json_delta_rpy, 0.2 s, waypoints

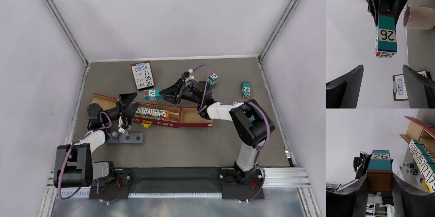R 338 48 220, 35 93 3, 14 -2 -99, 36. L 304 166 222, 33 -94 1, -11 -5 -99, 67. Camera -157 10 965, 49 4 -87, 0 -100 -5

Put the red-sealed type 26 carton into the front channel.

{"right": {"position": {"x": -3.9, "y": 3.3, "z": 21.8}, "rotation": {"roll": 2.0, "pitch": -3.8, "yaw": 1.4}, "grip": 0.26}, "left": {"position": {"x": -13.8, "y": -10.4, "z": 15.0}, "rotation": {"roll": 4.9, "pitch": -18.3, "yaw": -5.3}, "grip": 0.74}}
